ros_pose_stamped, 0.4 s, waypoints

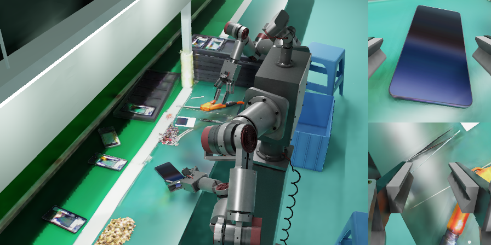R 276 -294 102, 18 38 -91, 91 -42 0, 39. L 295 250 32, 75 -47 -47, -47 -87 14, 81. Camera -254 1518 1251, 31 -77 -56, -93 -37 0
right_pose: {position: {x: 0.2761, y: -0.2942, z: 0.1024}, orientation: {x: -0.823, y: -0.525, z: -0.181, w: 0.117}}
right_gripper: {position: 0.0386}
left_pose: {position: {x: 0.2948, y: 0.2499, z: 0.0325}, orientation: {x: 0.839, y: -0.174, z: 0.482, w: 0.182}}
left_gripper: {position: 0.0809}

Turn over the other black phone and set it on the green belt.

right_pose: {position: {x: 0.2761, y: -0.2941, z: 0.1024}, orientation: {x: -0.823, y: -0.526, z: -0.182, w: 0.117}}
right_gripper: {position: 0.0397}
left_pose: {position: {x: 0.2955, y: 0.2516, z: 0.0190}, orientation: {x: 0.838, y: -0.174, z: 0.482, w: 0.184}}
left_gripper: {position: 0.0826}
